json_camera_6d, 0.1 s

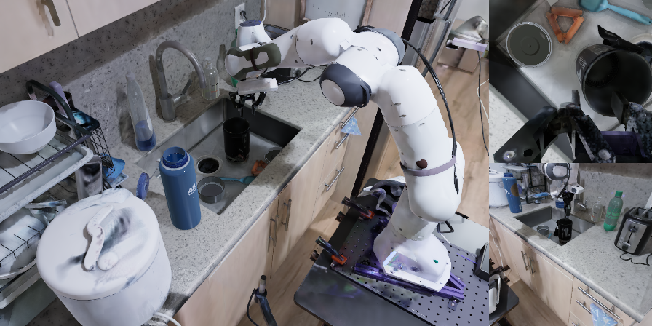R 11 -192 1408, -1 73 68, -97 16 -19, 42. Camera 1095, 0 -70 -71
{"arm": {"position": [0.011, -0.192, 1.408], "rotation": [0.245, 0.665, -0.705, -0.969, 0.159, -0.187], "gripper": 0.042}}

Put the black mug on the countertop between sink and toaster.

{"arm": {"position": [0.021, -0.192, 1.402], "rotation": [0.202, 0.695, -0.690, -0.979, 0.140, -0.145], "gripper": 0.042}}
